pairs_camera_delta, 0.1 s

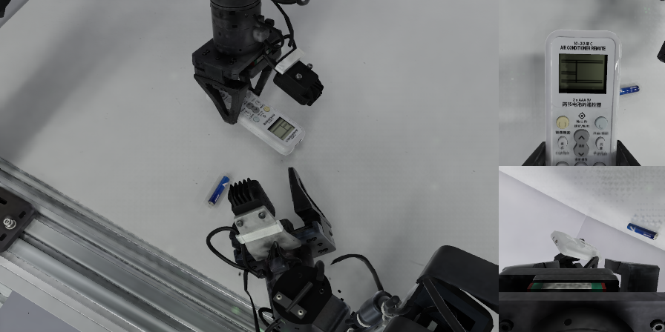R 27 28 695, -17 -83 53, -89 36 28, 57. L -11 -82 744, 3 73 68, -55 58 -60, 49. Camera 703, 1 -47 -88

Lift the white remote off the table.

R: position x=-11 y=-10 z=-15 rotation rx=+7.4 ry=+21.7 rz=-14.2 grip=-1 | L: position x=+1 y=-1 z=-11 rotation rx=+0.6 ry=+20.5 rz=+17.9 grip=-14
